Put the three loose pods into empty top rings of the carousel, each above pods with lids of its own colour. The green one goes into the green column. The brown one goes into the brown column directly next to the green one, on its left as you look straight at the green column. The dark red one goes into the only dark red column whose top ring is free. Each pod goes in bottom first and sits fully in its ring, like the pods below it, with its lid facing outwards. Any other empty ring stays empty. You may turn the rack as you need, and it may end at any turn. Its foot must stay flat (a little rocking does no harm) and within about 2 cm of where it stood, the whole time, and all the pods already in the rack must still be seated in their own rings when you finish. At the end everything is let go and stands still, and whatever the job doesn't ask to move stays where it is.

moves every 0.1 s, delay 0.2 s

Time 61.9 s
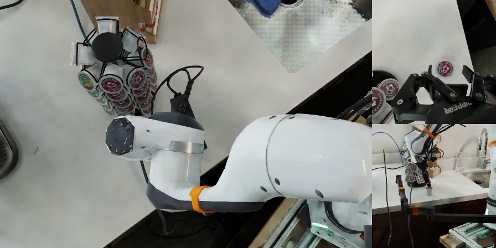C578 R499742288531594511534500406072e571607254

R501518501
R500515501
R500511501
R500509501
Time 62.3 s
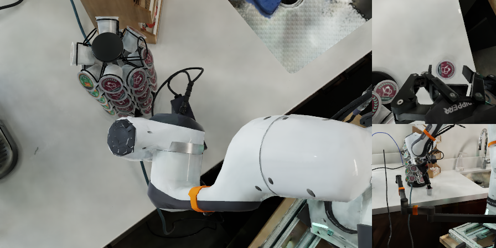C578 R499745288531594512534500406072e569608254

R500508501
R500507501
R500507500
R500505500
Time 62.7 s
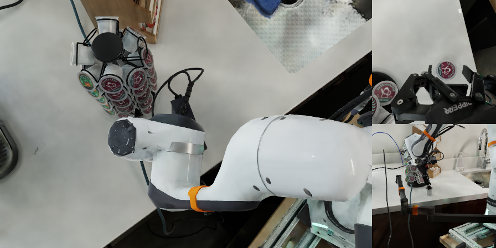C578 R499746288532594512534500406072e568609254

R499503500
hold
hold
R499498501
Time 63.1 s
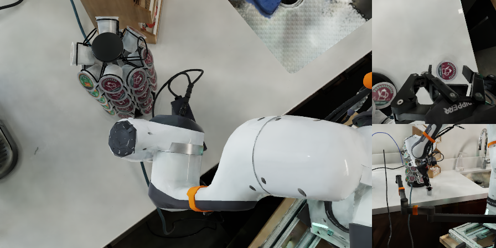C578 R499747288532594512534500406072e568609254

R499498501
R499498501
R499498500
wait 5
R501499500500500499460
R501499500500500499460
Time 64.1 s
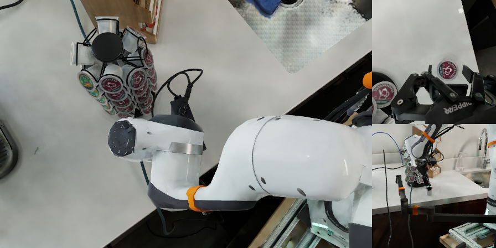C578 R499747288532594512534500406072e567609254

R501499500500500499460
R501500500500500499460
R501500500500500499460
R502500500500500499460
